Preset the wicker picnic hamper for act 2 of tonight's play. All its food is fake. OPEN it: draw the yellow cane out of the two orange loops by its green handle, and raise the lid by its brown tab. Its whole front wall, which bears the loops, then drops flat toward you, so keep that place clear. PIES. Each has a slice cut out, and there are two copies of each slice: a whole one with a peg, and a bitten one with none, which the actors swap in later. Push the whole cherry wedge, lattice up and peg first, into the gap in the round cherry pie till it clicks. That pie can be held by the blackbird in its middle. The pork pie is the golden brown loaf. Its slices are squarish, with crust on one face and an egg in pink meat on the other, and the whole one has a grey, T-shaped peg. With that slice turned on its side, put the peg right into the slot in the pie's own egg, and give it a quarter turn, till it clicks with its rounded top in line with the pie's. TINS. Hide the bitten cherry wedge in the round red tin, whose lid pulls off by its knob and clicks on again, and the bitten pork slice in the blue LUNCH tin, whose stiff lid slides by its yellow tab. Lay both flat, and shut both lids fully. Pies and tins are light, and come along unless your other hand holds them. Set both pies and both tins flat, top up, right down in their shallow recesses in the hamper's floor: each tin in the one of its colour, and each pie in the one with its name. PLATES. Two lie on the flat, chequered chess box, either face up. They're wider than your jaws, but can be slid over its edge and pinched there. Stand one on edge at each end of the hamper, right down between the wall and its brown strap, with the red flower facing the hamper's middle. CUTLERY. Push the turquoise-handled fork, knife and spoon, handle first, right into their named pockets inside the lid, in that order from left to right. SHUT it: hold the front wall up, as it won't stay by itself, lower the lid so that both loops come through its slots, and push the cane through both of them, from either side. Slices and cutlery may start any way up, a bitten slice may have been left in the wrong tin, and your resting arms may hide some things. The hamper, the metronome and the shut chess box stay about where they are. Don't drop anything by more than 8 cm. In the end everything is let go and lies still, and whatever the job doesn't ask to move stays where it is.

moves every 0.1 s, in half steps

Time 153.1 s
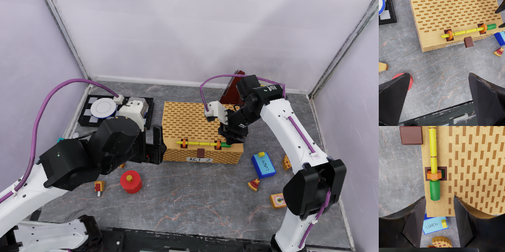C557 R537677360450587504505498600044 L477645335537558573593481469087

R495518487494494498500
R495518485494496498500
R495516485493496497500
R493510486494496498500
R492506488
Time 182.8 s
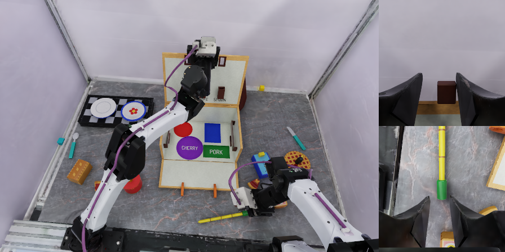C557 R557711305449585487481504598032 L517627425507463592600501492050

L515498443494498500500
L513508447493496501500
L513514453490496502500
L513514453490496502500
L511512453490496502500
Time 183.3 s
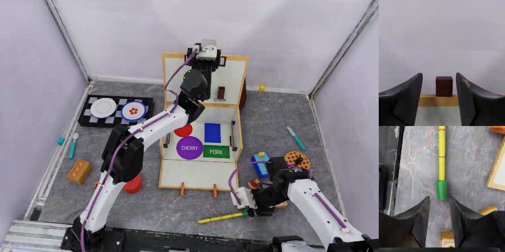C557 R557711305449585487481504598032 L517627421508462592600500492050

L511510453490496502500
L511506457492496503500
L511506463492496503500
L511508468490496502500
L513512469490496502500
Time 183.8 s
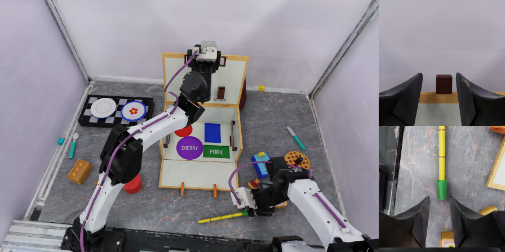C557 R557711305449585487481504598032 L517627419507461592600500492050

L513512469490496502500
L511510472490496502500
L507508483492498503500
L499510497494498504500
L495514507494498504500
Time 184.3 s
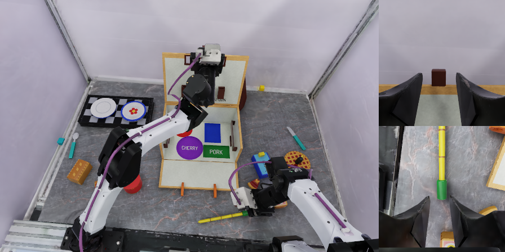C557 R557711305449585487481504598032 L519626415507464593600500493050

L496516509
L499512508
L500508504
L501504503
hold
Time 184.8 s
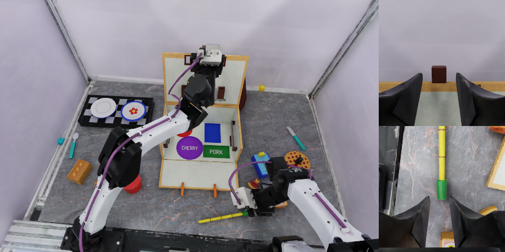C557 R557711305449585487481504598032 L519628415507466594600502493050

hold
hold
R505488509501512503534
R511478520503524508534
R517466533508536512524
R517456537508544516500
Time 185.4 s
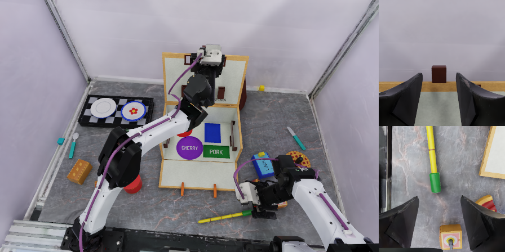C557 R560708309447585496493500600066 L519628415507466594600502493050

R514454538509548519500
R512456540509550521500
R513460538508550523500
R514462545512550522500
R515464552514550523500
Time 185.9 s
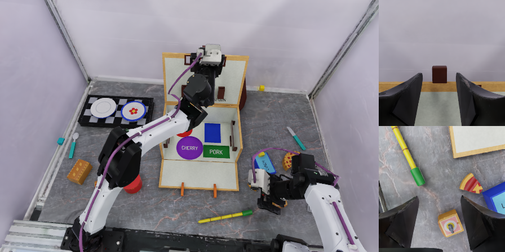C557 R565703315443580516521495598066 L519628415507466594600502493050

R516466554517550522500
R517470557517550522500
R519474558517550522500
R520480556517550522500
R520488552516550524500
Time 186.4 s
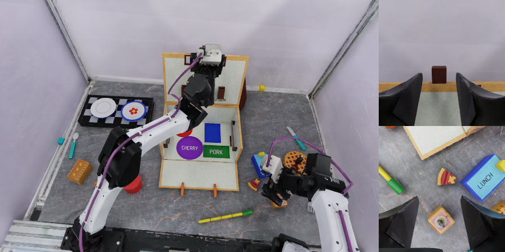C557 R571698325445573541550490586066 L519628415507466594600502493050

R521496548514550523500
R522496550516552524500
R523498553517552522500
R525498554519552521500
R528500557520552519500
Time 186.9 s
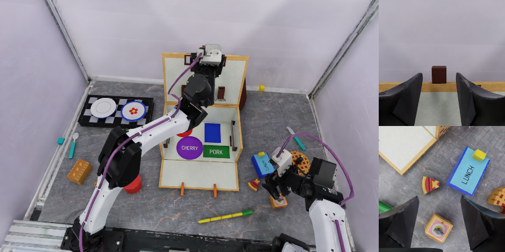C557 R576698333454563562576492564066 L519628415507466594600502493050

R535504558521554517500
R535510556519554517500
R537514552519554517500
R532518548517550516500
R527520544514544512500
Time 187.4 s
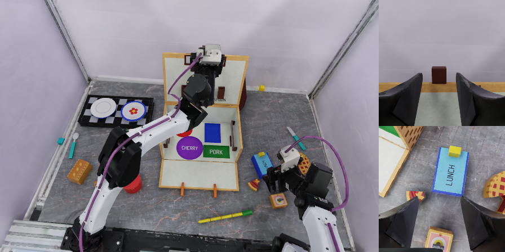C557 R581702339468556576591497541066 L519628415507466594600501493050

R520514536513532510500
R511510531513522505500
R509506525512516503500
R503510519510510502500
R500512515508508501500
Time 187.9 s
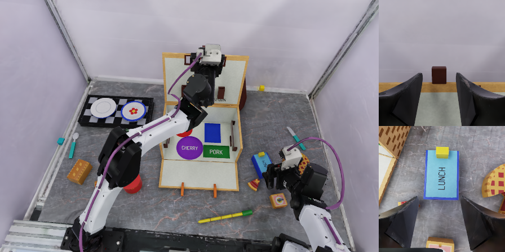C557 R583707342476554581596502528066 L519628415507466594600501493050

R500508511506506500500
R497508512507504499500
R497510512507502499500
R496512509507502499500
R495508507507502499500
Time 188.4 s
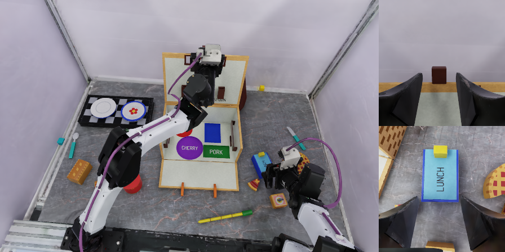C557 R583710343476554581596502527066 L519628415507466594600501493050

R495500507507502499500
R497496507509502499500
R498498506507502499500
R496498505507502499500
R497500503
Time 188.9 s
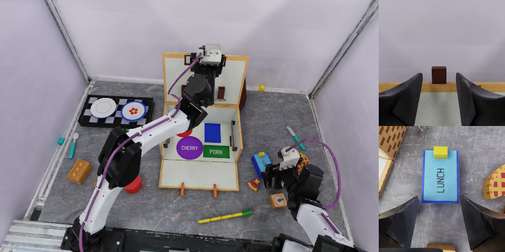C557 R583710344477553582596501526066 L519628415507466594600501493050

R498498504
R503496503
R501496503
hold
hold
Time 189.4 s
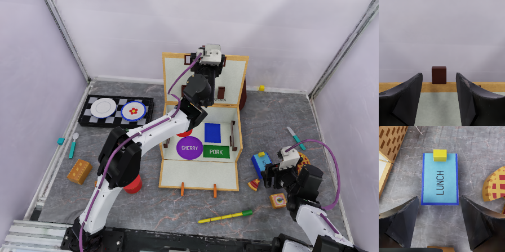C557 R583709345478551583597500526066 L519628415507466594600501493050

hold
R499506502
R500508504
R499520508
R499530508
R499524508
R501520509
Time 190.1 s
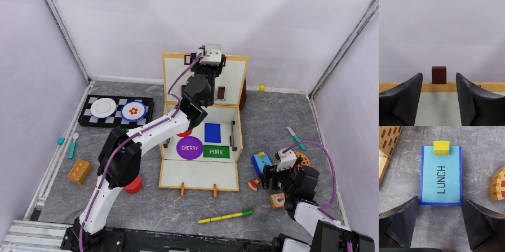C557 R583715345477553582597502526066 L519628415507466594600501493050

R501510513
R500512511
R501514509503500499500
R501508509
R502508512
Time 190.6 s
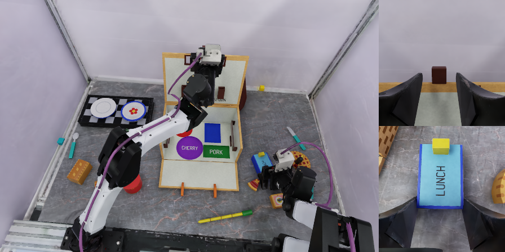C557 R582718346477552582597501526066 L519628415507466594600501493050

R500510511
R501512509
R500508504
R498508499
R497506497
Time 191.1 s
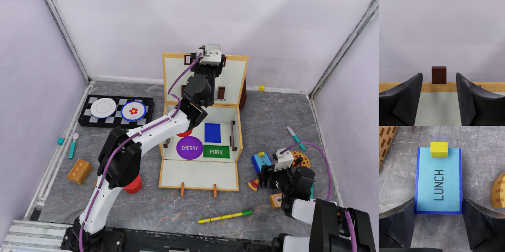C557 R583718347478551583597500526066 L519628415507466594600501493050

R497506497
R497508497
R500506496
R500506496
R500506496
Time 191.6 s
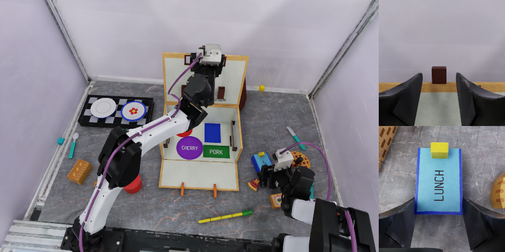C557 R582718347478550583597500526066 L519628415507466594600501493050

R500506496
R500506496
R500506496
R500506496
R500506496
R499506497496500500460
R499506497497500501460
R499504497497500501460
R499504497497500501460
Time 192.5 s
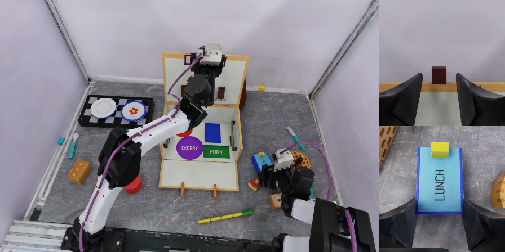C557 R582718347478551583597500526062 L519628415507466594600501493050

R499504497497500501460
R499504497
R499504497
R499504497
R499504497
R499504497
R499504497
R499504497
R499504497
R499504497
hold
R500498496497500501490 L505518476498502499489
R499494493495500502490 L512532451494502500489
R499492493 L513534443493504497492
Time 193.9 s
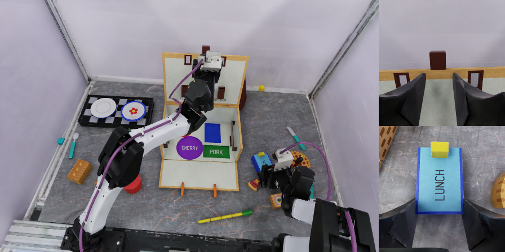C557 R582718347478551583597500526062 L520639414509471595600506493040

R497484486492500503490 L509502421495504491500
R496476483492498503490 L502462408501504483500
R495468481490498502490 L489450400502502479500
R496470490495498502490 L486440425505498478500
R496456494500494500490 L486462429501500481500
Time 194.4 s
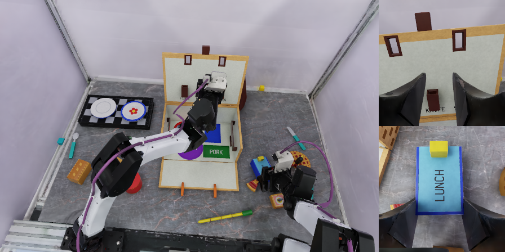C557 R581717342476559577596506526062 L523646401513478597599507488040

R497442497504492500490 L488484430498500484500
R495428496509490499490 L488506419492502488500
R498430506513490499490 L493486432496500488500
R499418513519488497490 L492482432495502485500
R498408514521486496490 L484486433495502485500
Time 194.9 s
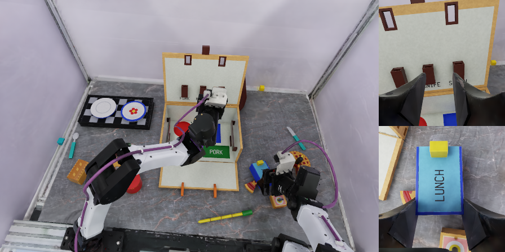C557 R579714336471564572595512528062 L523655390516486598599508485040

R499394513524484495490 L478502424493502486500
R500402520526486494490 L485490437495502487500
R498402514525484493490 L485494437495502487500
R493404506522482494490 L480500440493502486500
R492392503524482495490 L472514432489502489500
